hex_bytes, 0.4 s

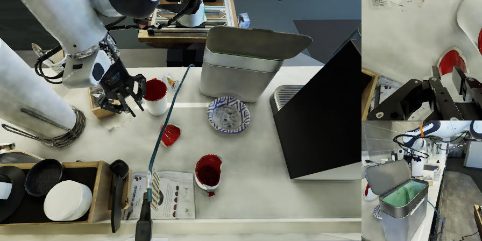R -132 421 254, 22 96 -14, 78 -9 62, 26. Camera 557, 0 89 46, 100 0 0

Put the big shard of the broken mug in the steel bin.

67E821968781798707B5A
